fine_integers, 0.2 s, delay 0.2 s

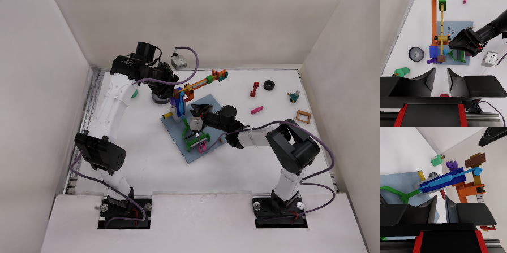R 379 35 154, 46 88 -11, 48 -14 87, 20. L 373 124 282, 36 -56 -75, -85 -53 -1, 35. Camera -169 41 950, 50 1 -87, -1 -100 -1
37877,3489,15447,-11029,-20507,-20759,2019,37303,12385,28244,23244,-12976,8916,3514

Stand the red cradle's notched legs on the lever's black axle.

37859,3485,15444,-11030,-20502,-20757,2012,37173,12524,28709,23201,-13082,8890,3565
